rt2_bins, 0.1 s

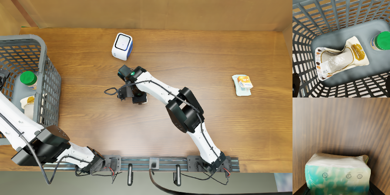R 318 73 19, 0 -2 -100, 99 11 0, 51. L 222 558 339, 7 48 -87, 99 -17 -1, 97. Camera 11 48 914, 33 -1 -94, 1 -100 1

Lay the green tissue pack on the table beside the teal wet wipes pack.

0 128 128 132 128 128 128 148 128 128 128 128 128 128 0
